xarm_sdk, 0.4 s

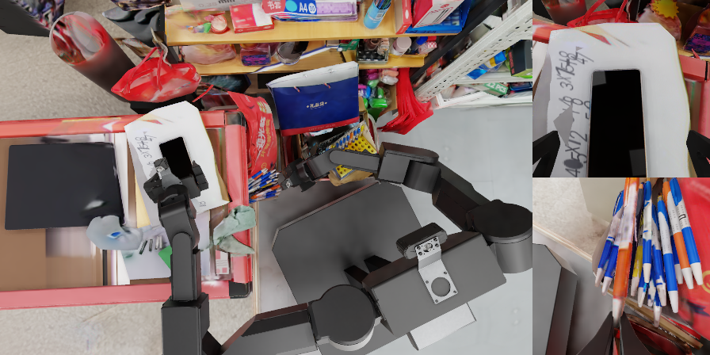R 345 150 290, 2 60 -80, 99 7 8, 5. L 482 421 625, 68 -12 -72, -13 -99 4, 99. Camera 289 255 1654, 7 -4 -100, -43 -90 0
right.set_servo_cartesian([345.3, 149.8, 290.3, 174.4, -36.8, 97.6])
right.set_gripper_position(38)
left.set_servo_cartesian([481.8, 420.6, 625.1, 177.0, -43.8, -5.5])
left.set_gripper_position(842)

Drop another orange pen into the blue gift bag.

right.set_servo_cartesian([367.8, 122.8, 324.5, 174.2, -36.6, 97.6])
right.set_gripper_position(0)
left.set_servo_cartesian([481.8, 420.7, 625.1, 177.1, -43.9, -5.6])
left.set_gripper_position(849)
